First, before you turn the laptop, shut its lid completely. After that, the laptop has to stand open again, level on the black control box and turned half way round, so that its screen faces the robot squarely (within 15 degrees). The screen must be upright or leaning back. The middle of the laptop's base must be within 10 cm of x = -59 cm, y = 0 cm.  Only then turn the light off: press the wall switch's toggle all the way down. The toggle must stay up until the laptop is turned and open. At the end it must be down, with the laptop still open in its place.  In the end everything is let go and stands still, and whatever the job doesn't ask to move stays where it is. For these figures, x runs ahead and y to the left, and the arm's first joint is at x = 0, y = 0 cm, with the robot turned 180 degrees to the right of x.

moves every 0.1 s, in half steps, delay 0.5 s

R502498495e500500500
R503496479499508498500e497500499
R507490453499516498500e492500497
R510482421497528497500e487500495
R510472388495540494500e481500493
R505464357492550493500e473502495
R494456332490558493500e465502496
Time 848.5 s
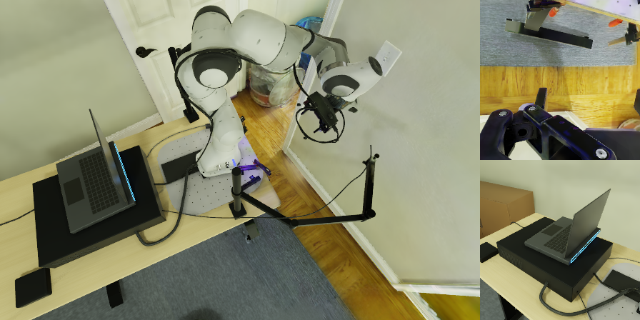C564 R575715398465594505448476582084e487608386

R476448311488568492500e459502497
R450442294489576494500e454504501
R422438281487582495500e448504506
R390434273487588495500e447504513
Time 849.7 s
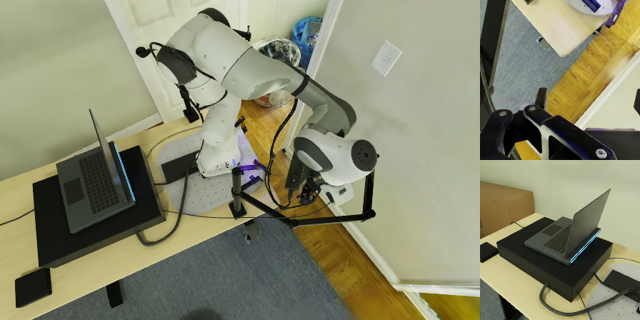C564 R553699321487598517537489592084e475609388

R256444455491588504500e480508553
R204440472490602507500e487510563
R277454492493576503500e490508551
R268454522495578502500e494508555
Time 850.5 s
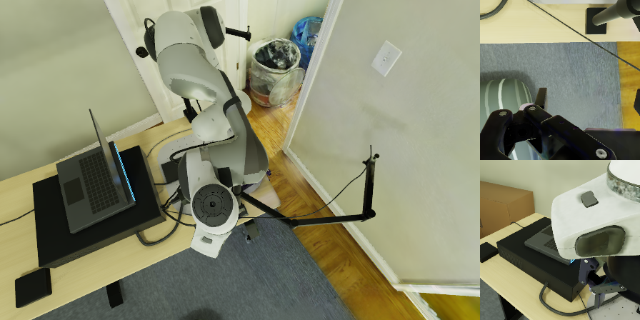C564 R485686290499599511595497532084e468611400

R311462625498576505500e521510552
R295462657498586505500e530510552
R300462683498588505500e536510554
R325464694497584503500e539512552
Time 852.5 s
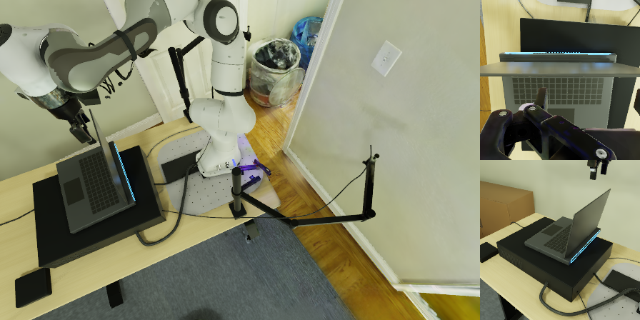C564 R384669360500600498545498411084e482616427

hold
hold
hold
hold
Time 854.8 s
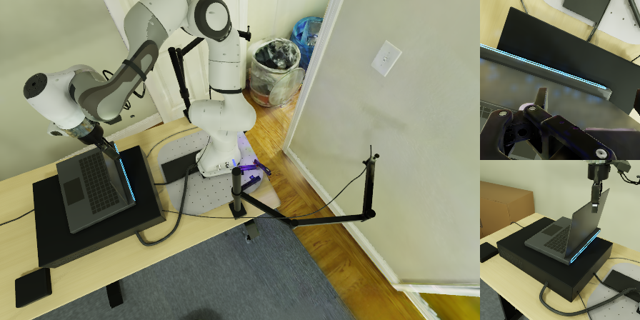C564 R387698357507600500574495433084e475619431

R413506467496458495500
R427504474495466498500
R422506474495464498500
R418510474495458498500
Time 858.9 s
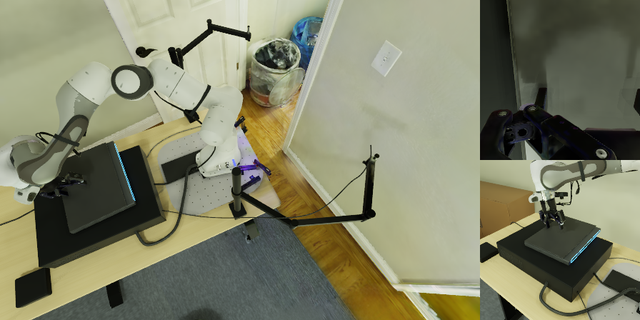C564 R334745339521597512587476543084e414656400

R478520499493498503500
R478520499493498503500
R478520499493498503500
R478520499493498503500
R474506496493498503500
R472492495493498503500
R457488489493496503500
R447486485493496503500
R439492482495496502500
R437498478495498502500
R450510486495498502500
R461518491495498502500
R475518503494496501500
R483514510495496502500
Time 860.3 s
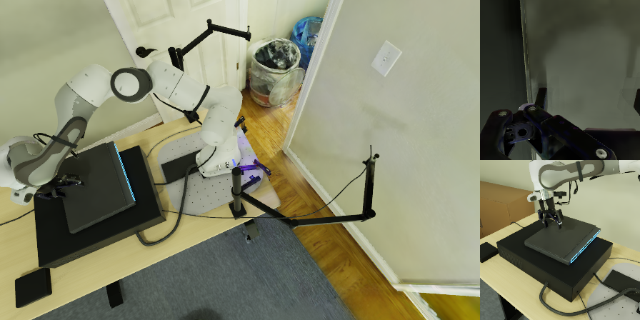C564 R330745337520597512587477543084e413658397

R486502513495496502500
R491492515493496503500
R491488513494496505500
R496486515494496505500
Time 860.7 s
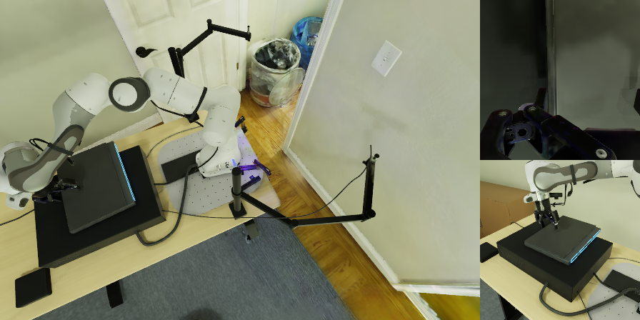C564 R327748335520597512587477543084e411662393

R501486513494496505500
R501484513494496505500
R507484516495496504500
R513484518495496504500
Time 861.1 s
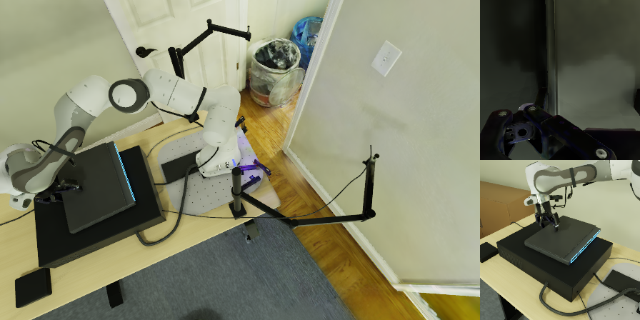C564 R327751335521597512587476543084e410664393

R513484518497496503500
R513486518
R513486518
R513486518
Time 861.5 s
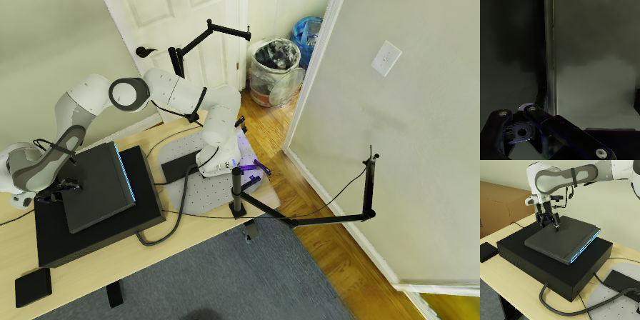C564 R327751336521597511587477543084e410663395

R513486518
R513486518
R513486518
R513486518
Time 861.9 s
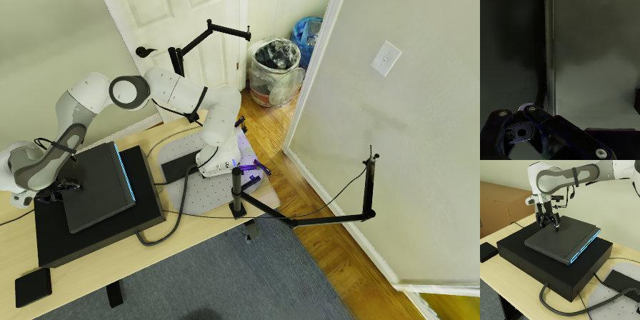C564 R327751336520598510587478544084e411663396

R513486518
R513486518
R513486518
R513486518
R513486518
R513486518
R515482519
R516478521
R519472522
R519466522
R519460522
R519454522
R519448522
R519446522
R519444522
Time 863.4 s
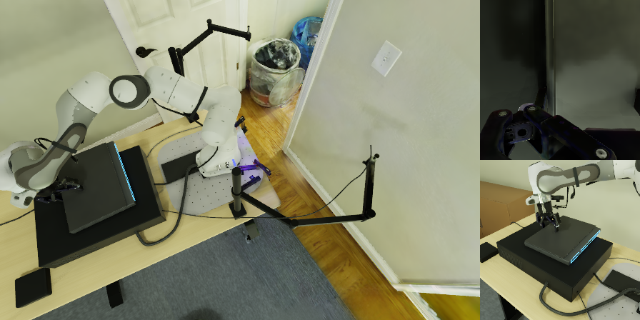C564 R327751336519598509587479544084e411663396

R519446522
R515448519
R518448520
R518452520
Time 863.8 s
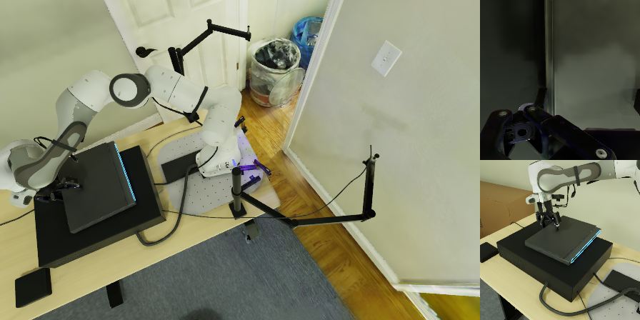C564 R328749336519598509587479544084e411662397

R518458520
R517464519
R513470514
R509478509
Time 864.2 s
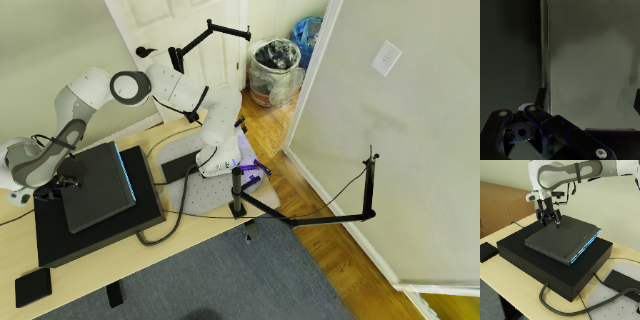C564 R328745336518598510587479545084e412660398

R504488505
hold
R495502494
R493506490
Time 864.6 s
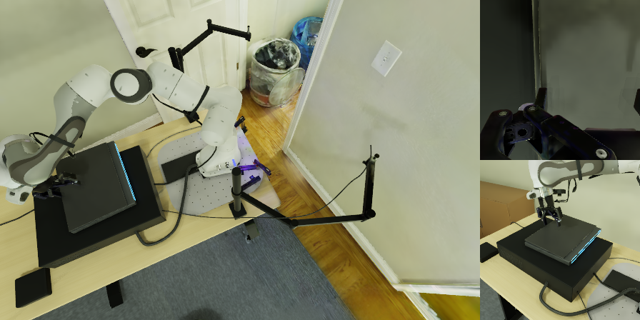C564 R330742338519598511587478545084e413658399

R491506491
R490504493
R491504495
R495504498
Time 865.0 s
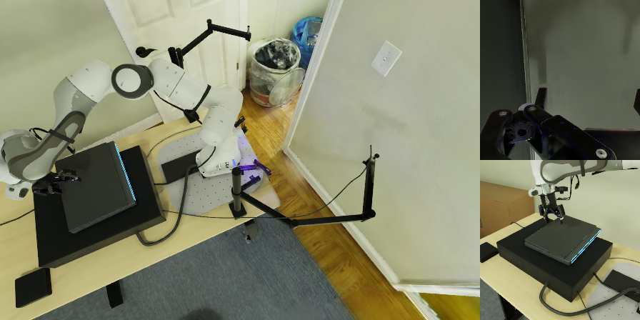C564 R331739340520597511587477544084e414655400

R495504498
R496504500
R496504500
R496504500
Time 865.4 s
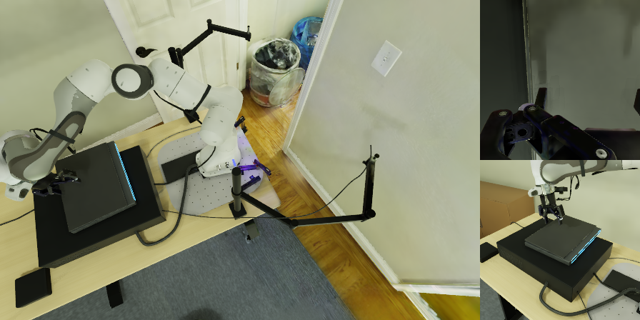C564 R331739339519598510587478544084e414655400

R496502500
R496500500
R496498500
R497498499
hold
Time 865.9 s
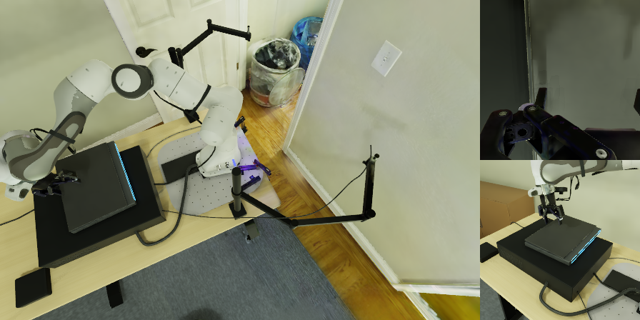C564 R331739339519598510587479545084e414655400

hold
hold
hold
hold
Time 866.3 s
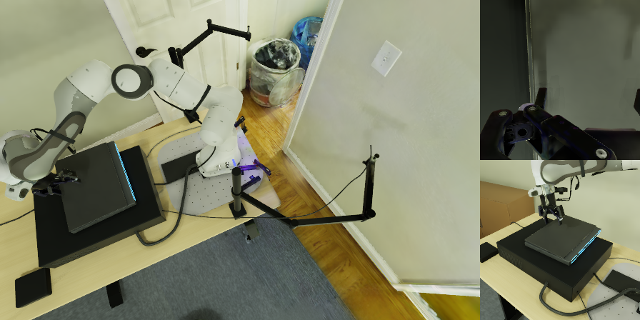C564 R330740339519598509587479545084e414655400

hold
hold
R487502495
R473502488
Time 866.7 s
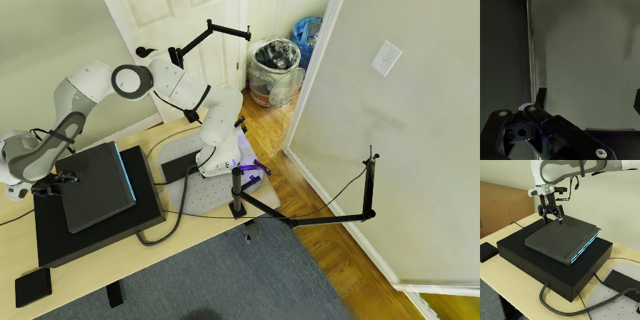C564 R330739339519598509587479545084e414655400

R467510484
R468520484
R479532492
R489538500
R500534511503500497500
R507524515505500496500
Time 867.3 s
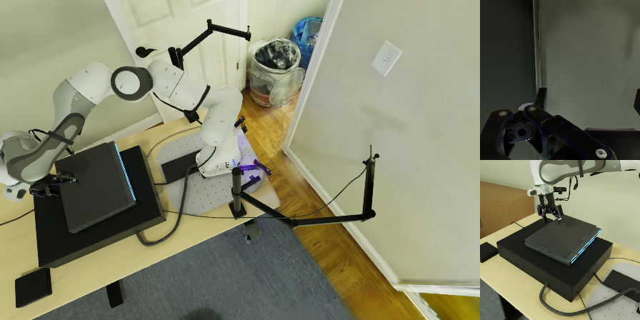C564 R328740338518598509587480545084e413657399

R512508517506500495500
R517498519507500492500
R517488519506500495500
R516482515
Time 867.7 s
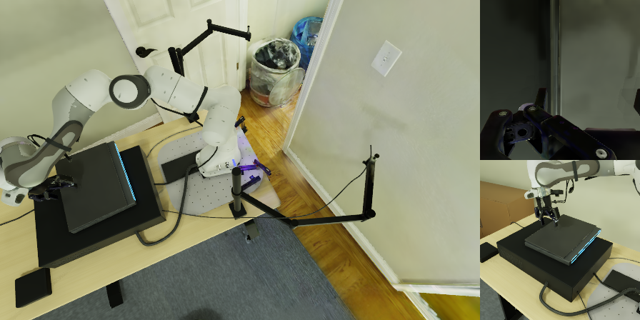C564 R326744335519598509587479545084e411661395

R517478514
R522474514
R523470516
R524466518
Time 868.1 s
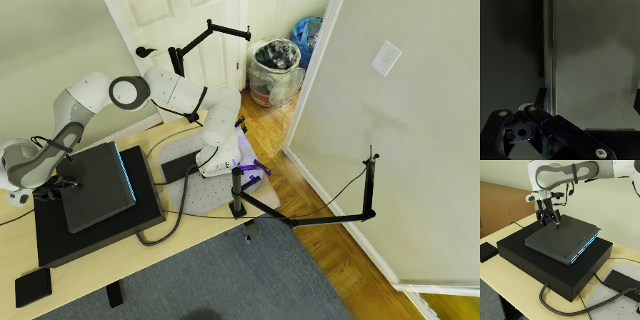C564 R327747337522597510586475544084e411662395

R525466517
R528464518
R530460517505498498500
R531456519507498497500
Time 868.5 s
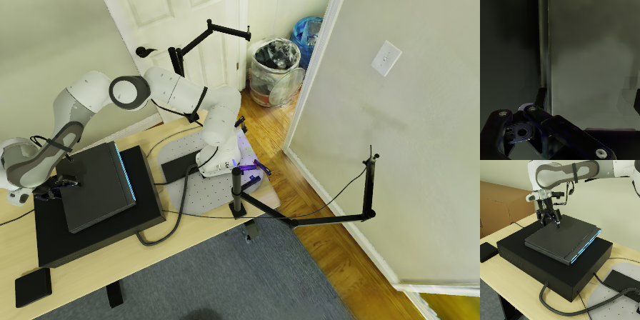C564 R328746337523597510586475544084e411662395

R533452520506500495500
R533450520508500494500
R533456520508500494500
R533464520506500493500
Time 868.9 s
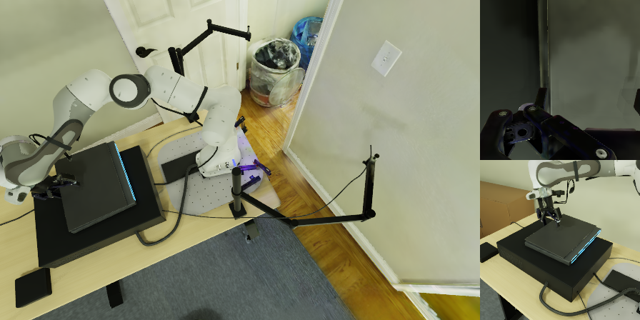C564 R328744337523597509586476544084e411661396

R526474514
R520482511
R520486511
R519488509
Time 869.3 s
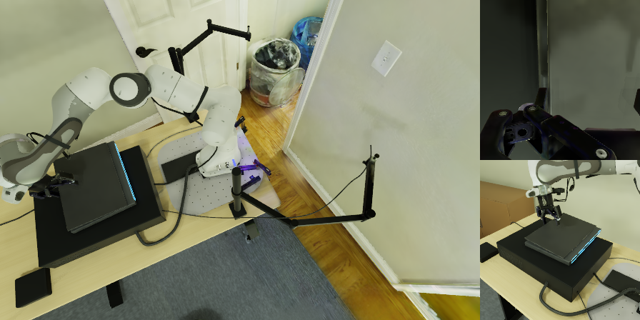C564 R328741338522597510586475544084e412660396

R517488508
R513490505
R511494504
R505498502
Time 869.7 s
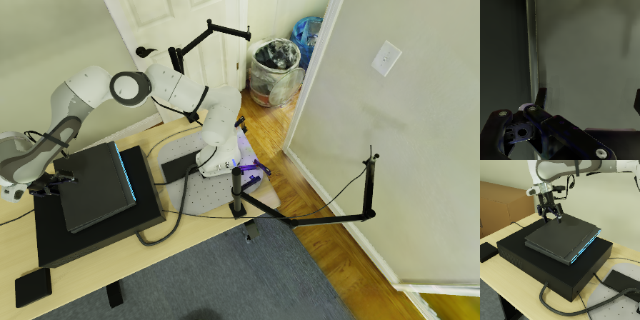C564 R330738339524596512586473544084e412658396

hold
hold
R497504497
R497502497
